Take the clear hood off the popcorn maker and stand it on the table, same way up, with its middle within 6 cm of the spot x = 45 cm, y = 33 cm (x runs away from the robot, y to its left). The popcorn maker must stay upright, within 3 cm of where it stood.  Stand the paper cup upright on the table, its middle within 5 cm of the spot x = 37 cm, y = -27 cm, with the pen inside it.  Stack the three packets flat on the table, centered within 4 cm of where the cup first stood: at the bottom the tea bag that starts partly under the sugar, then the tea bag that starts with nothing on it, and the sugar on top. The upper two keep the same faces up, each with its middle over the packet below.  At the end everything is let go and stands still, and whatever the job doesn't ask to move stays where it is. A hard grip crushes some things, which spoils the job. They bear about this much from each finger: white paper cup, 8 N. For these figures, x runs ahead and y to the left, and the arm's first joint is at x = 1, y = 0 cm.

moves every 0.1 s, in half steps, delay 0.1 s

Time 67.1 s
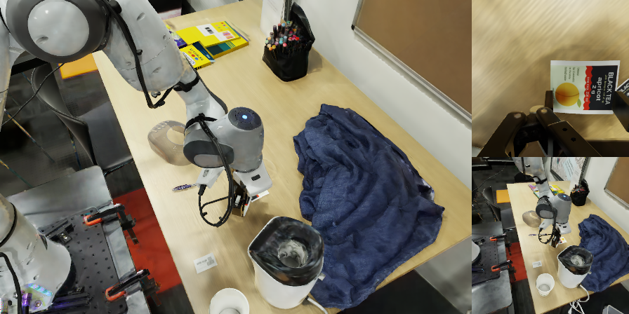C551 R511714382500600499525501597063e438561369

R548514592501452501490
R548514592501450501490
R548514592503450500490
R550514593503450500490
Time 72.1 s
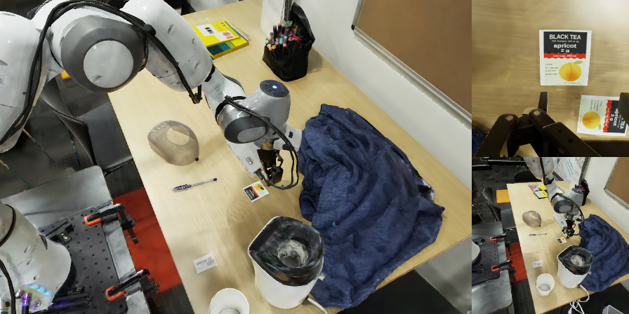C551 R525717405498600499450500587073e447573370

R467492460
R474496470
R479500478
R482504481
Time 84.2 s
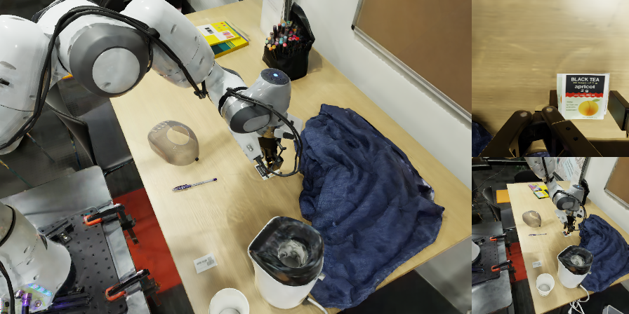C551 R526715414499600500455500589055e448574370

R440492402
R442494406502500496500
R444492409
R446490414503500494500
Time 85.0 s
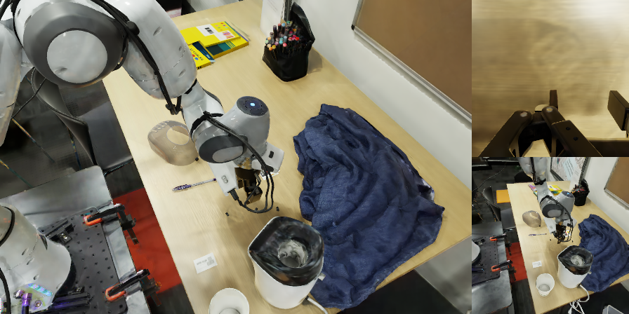C551 R510715387497600498458501591055e444560360

R450488415504500493500
R451486417503500494500
R451486417503500494500
R454486417503500494500
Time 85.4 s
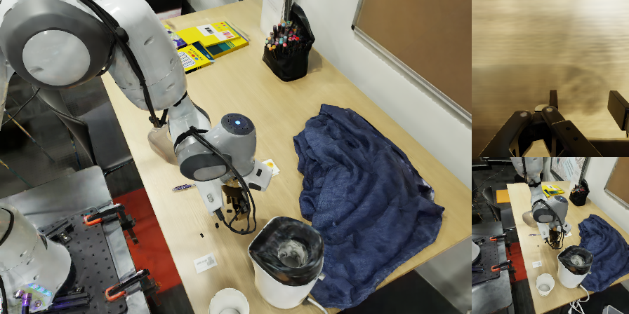C551 R502716374497600498459501591055e443556354

R456486415504500493500
R456486415504500493500
R457486414504500493500
R458486415503500494500
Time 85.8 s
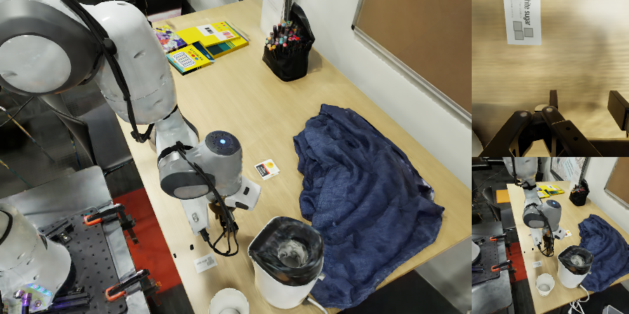C551 R494716362497600499460500591055e443552348

R458486415502500493500
R464488421502500493500
R468490431503500492500
R475490441503500492500
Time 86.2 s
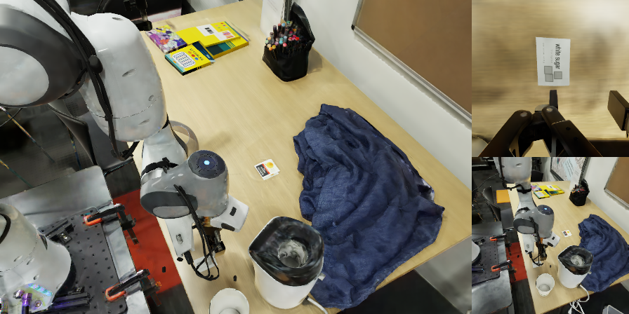C551 R487716349496600499461499592055e442550341

R488490461502500493500
R497498470502498493500
R503504480500498492500
R505508482500498492500
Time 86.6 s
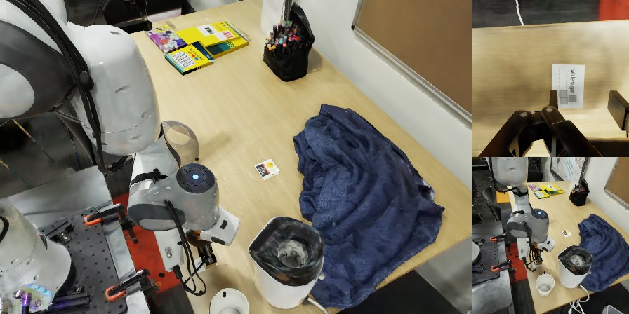C551 R482717343496600500461499592055e443549337

R506512480500498492500
R508514482500498494500
R510520485500498494500
R514522489500498494500
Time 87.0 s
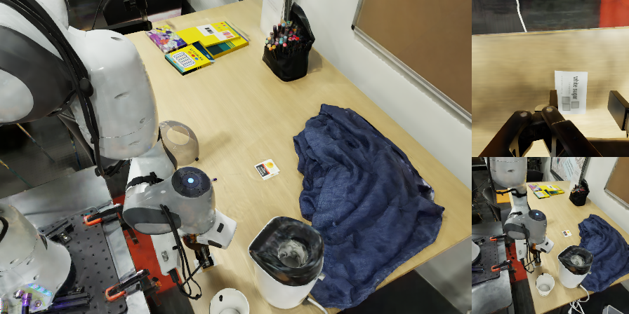C551 R481717342497600500461499592055e443550336

R516526493500498492500
R519526493500498492500
R519522493500498494500
R520516492
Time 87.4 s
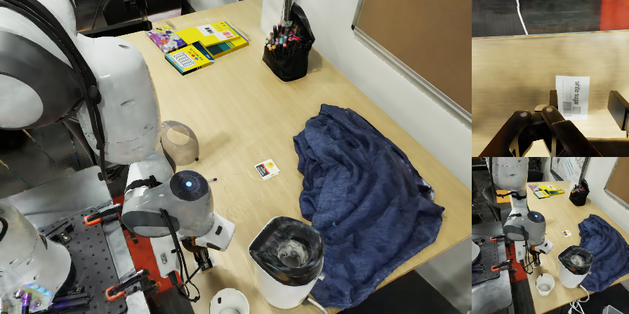C551 R480719341497600500461499592055e445551335

R524512494500500494500
R526508495500500492500
R524508494500500494500
R523508495500500494500
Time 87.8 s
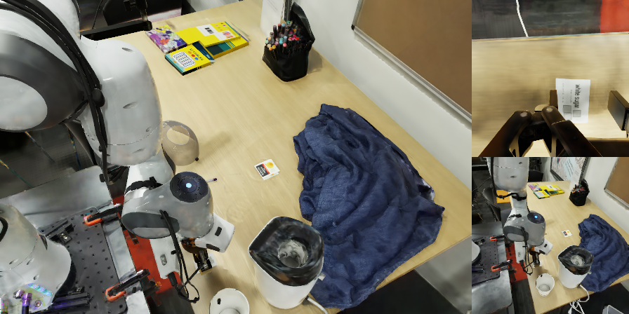C551 R480720341497600500461499592055e446552335

R520510495
R514508495
R509506497
hold
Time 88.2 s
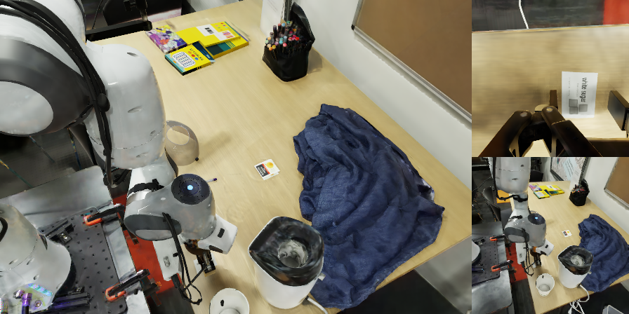C551 R483721341499600500461500592055e447553335

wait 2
R497496500
R497496500
R497496500
R497496500
R497496500
R497496500
R497496500
R500506500500498500500
R503516500500496500500
R504520499
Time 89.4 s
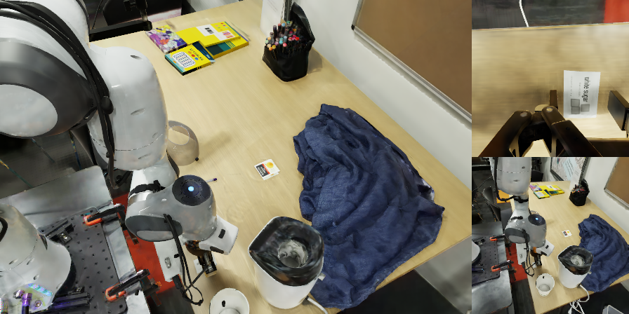C551 R483722340499600500460500592055e448554335

R504524499
R506528500
R506528500
R507528502
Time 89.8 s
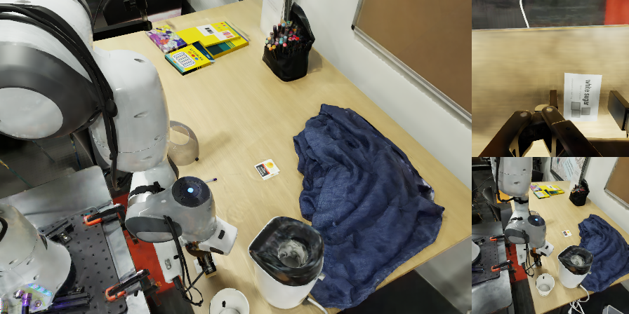C551 R483723340499600500459500591055e449555335

R507528502
R507524502
R507520502
R506512500
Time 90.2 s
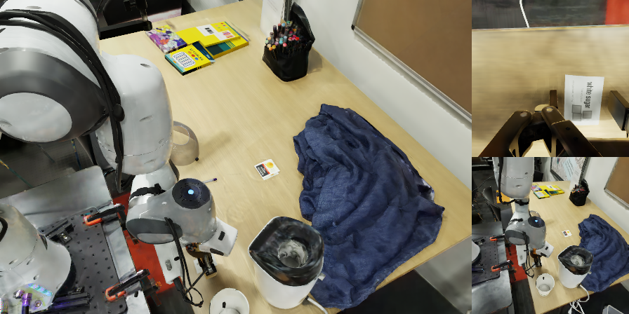C551 R483725340500600500459500591055e450556335

R506504500
R506504500500500500471
R504504502500500500471
R503506500500500500473
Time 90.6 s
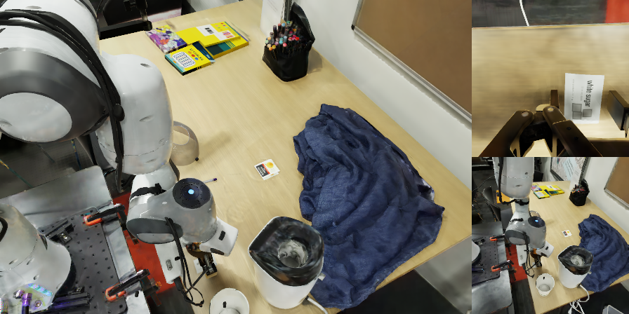C551 R483724341500600500459500591049e450556335

R499504496500500500483
R500500500500500500490
R500500500500500500490
R500500500500500500490
hold
R500486497
R499474496
R499458496
R497442494
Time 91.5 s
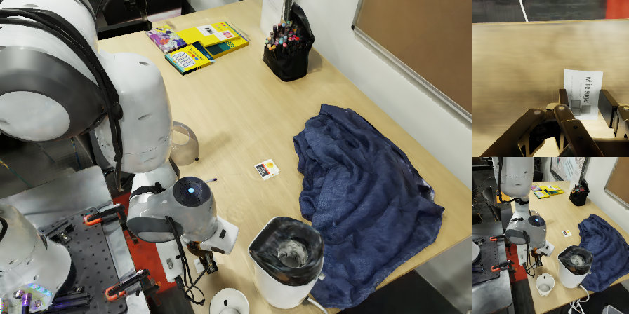C551 R484723341501600500459500591037e450556335

R493448493
R487458493
R483470491498500507490
R482480492498500507490
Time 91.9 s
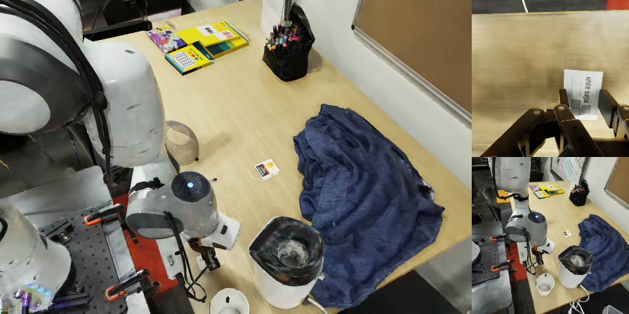C551 R486719342503600501459500591037e446552335

R483484491498500507490
R487486495
R492488497
R496492501
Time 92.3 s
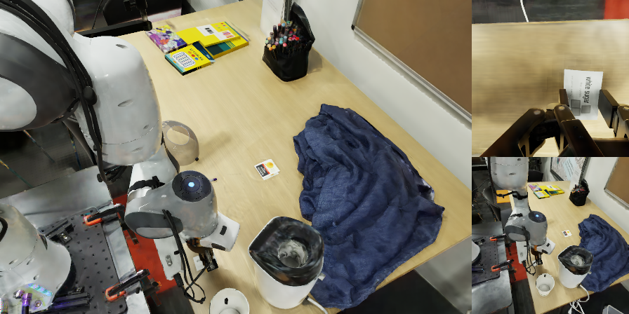C551 R484717340500600500459500591037e444550334

R499496501
hold
R500504503
R501504501
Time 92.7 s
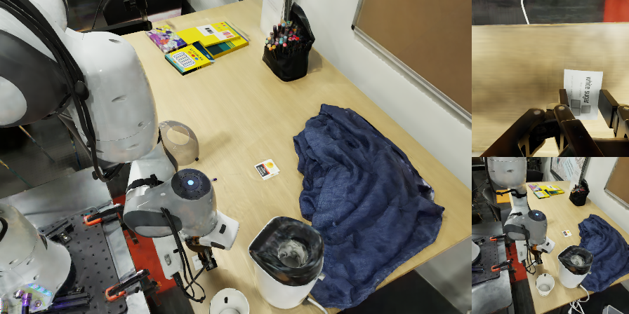C551 R483716340499600500458500591037e443549334

R501504501
R501504501
R501504501
R503504500
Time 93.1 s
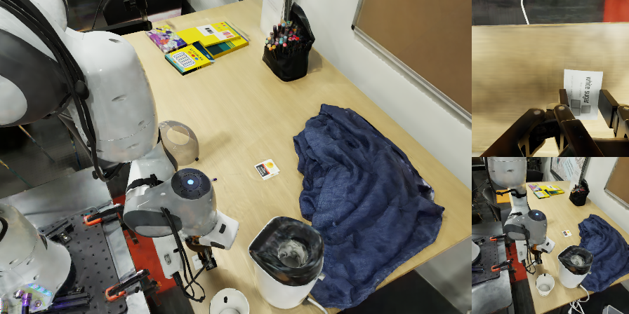C551 R483716340499600500459500591037e443549334

R503504500
R503504500
R515504522
R529502545
R542502568
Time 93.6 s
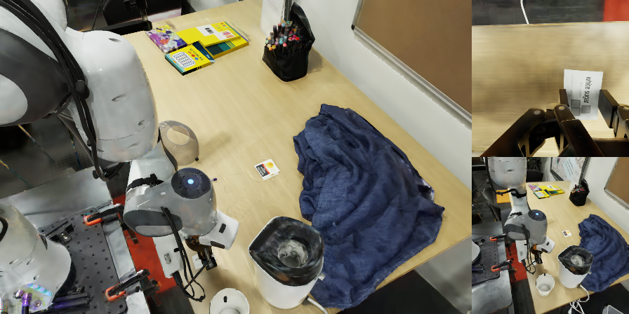C551 R484716341500600500459500591037e443549335

R552504583500498500490
R557506586
R559508585
R559512582
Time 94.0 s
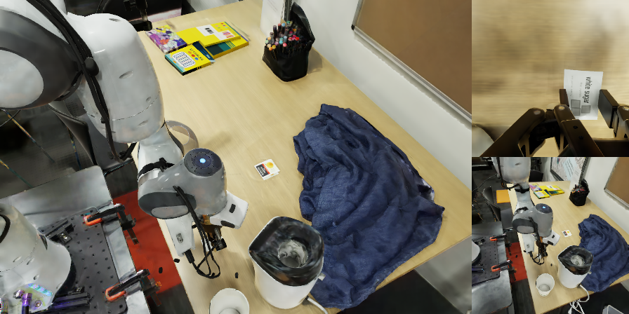C551 R491714355500600500458500591037e442550342

R560512581499498501490
R560514581
R561514582
R560514584
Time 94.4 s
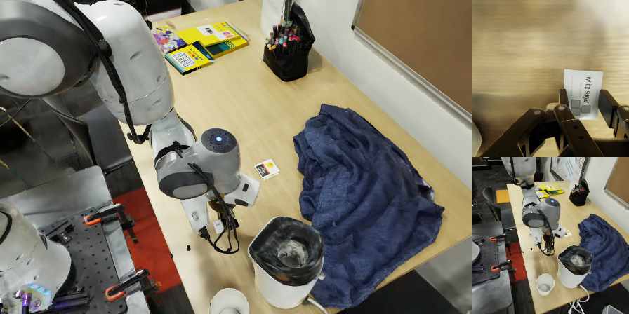C551 R498714368500600500457500590037e442552348

R560516584500498500490
R560516584
R561516582
R561516582
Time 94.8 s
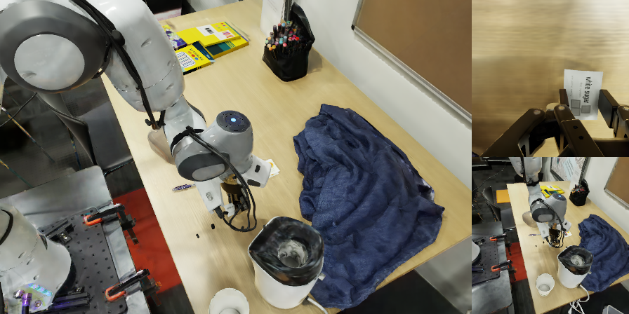C551 R505713381501600501456500590037e444556353

R561518585499498501490
R561518585
R563518587
R563520587
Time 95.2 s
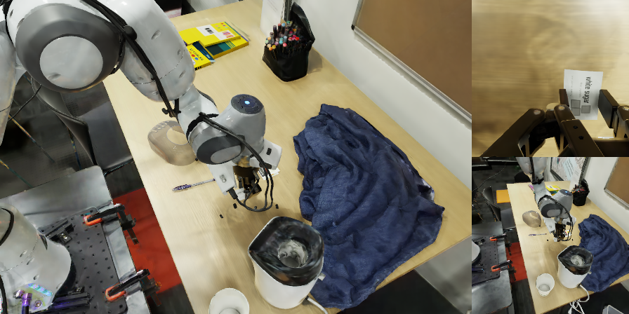C551 R512713392501600500456500590037e445560357

R563520587499498501490
R563520587
R563520589
R561522588500498503490
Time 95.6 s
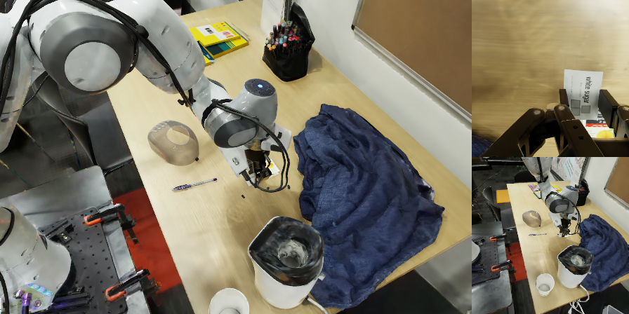C551 R520712404501600500455500589037e447565362

R557522581
R549524566
R541532555
R531538545
